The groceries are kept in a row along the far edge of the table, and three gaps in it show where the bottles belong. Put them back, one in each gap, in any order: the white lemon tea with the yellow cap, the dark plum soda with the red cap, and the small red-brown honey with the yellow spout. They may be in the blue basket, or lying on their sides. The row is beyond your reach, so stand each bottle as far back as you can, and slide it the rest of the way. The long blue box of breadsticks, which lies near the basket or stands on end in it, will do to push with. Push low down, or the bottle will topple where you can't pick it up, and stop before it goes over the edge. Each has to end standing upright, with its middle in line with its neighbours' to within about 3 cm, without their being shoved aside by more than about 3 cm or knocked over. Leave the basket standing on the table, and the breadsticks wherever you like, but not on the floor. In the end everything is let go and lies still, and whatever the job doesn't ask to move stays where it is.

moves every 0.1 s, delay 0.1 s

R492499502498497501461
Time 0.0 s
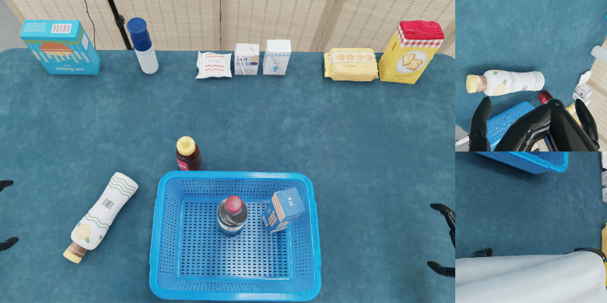C569 R599659268460581543496452587103e614586193 L396661279545576546503447585102e380592201

R484497504497494502461
R465493510494487505484
R450490513490482507500
R438486515489478507500
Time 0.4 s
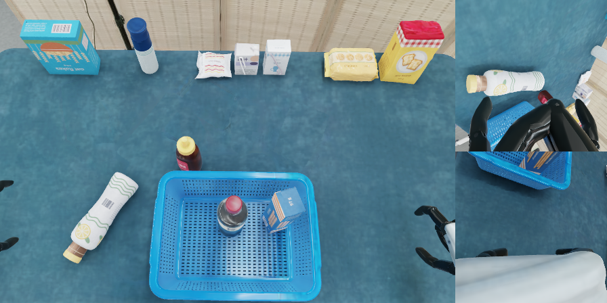C569 R589657270451581532488457590063e613581198 L396661279545576546503447585102e380592201

R434486513488478506500
R432485512488479505500
R432483511488480505500
R432482510489481504500
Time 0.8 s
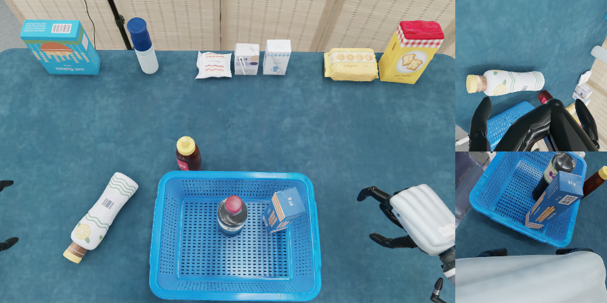C569 R562651276437577501466470589063e609568211 L396661279545576546503447585102e380592201

R432481508489482502500
R432481506489483501500
R432481506490485500500
R431481503491487499500
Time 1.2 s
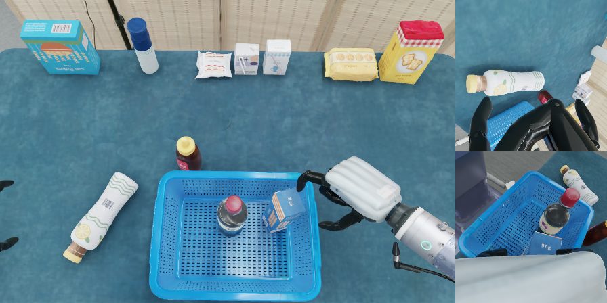C569 R535644279436572473446483582063e599558222 L396661279545576546503447585102e380592201

R431481501491488498500
R440484500492490497500
R450488501494492495500
R470499500496496495500
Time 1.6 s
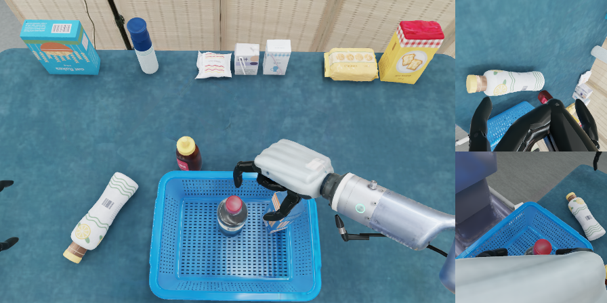C569 R509637280443569455434495575063e589553231 L396661279545576546503447585102e380592201

R485506500498498496500
R497507500498500498500
R499501501
hold
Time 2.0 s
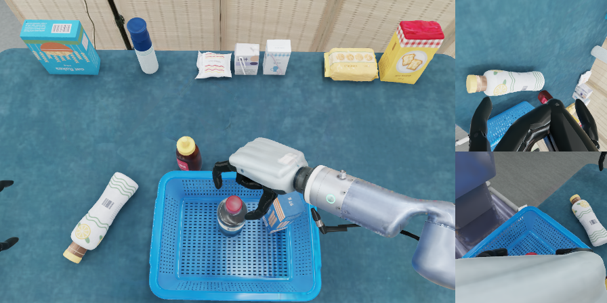C569 R503638280447569451432500573063e584552234 L396661279545576546503447585102e380592201

hold
hold
R499505500
R499510500
R499518499
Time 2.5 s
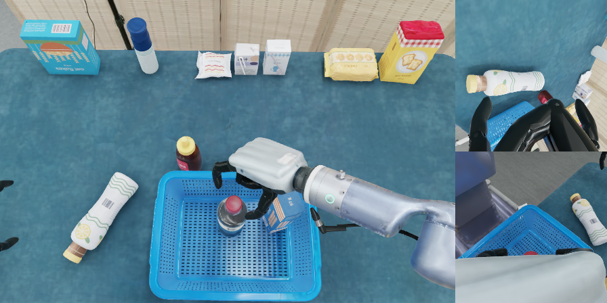C569 R503639280448570451431500573063e584553235 L396661279545576546503447585102e380592201

R499523499
R499519499
R500513500
R500508501
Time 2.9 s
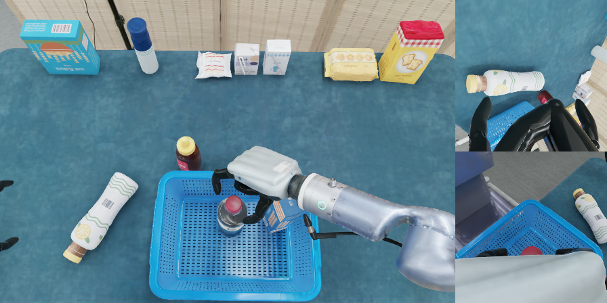C569 R503647280448570451431500573063e585559239 L396661279545576546503447585102e380592201

R500506500
R500503500
hold
hold
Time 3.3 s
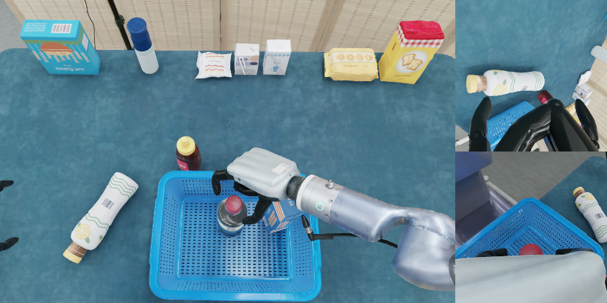C569 R503649280448570451432500573063e585560239 L396661279545576546503447585102e380592201

hold
hold
R500500500500500500460
R500500500500500500460
R500500500500500500462
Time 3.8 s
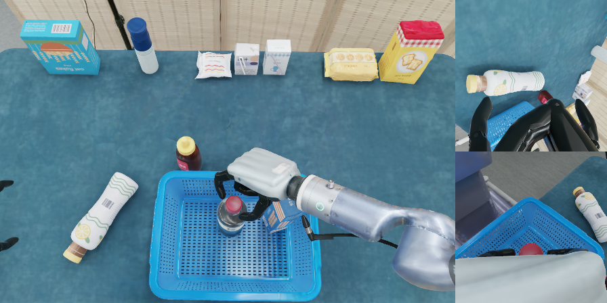C569 R503649280447570451432500573035e585560239 L396661279545576546503447585102e380592201

R500500500500500500477
R500500500500500500477
R500500500500500500477
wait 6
R500497500
R500493500
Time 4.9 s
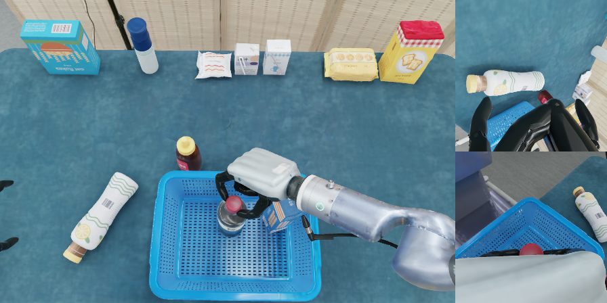C569 R503649280447570451432500573028e585560239 L396661279545576546503447585102e380592201

R500480500
R498467500500499502490
R496457503502498502490
R498456505503497501490
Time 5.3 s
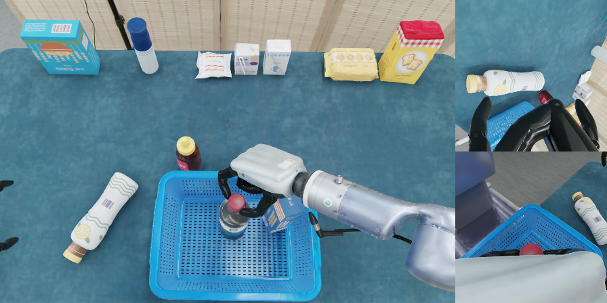C569 R504641280446568450433501574028e584554235 L396661279545576546503447585102e380592201

R502458511503499501490
R506462516503501500490
R511467526503504499490
R514469532502506498490
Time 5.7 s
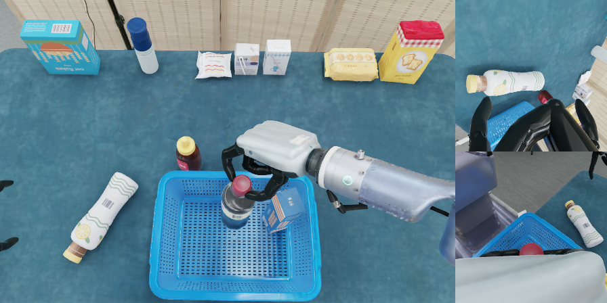C569 R506625286445568452435500576028e581544229 L396661279545576546503447585102e380592201

R521475545501510498490
R526480554502513497490
R530491559502515497490
R530499559501516498490
